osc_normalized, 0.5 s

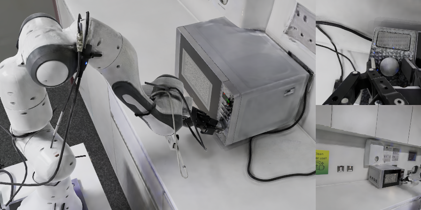R 572 -44 88, 82 -24 -52, 16 97 -20, 46. Camera 1 -807 1080, 30 66 -69, 91 -41 0

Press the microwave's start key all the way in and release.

[-0.065, -0.001, 0.005, -0.020, 0.007, 0.003, -0.06]
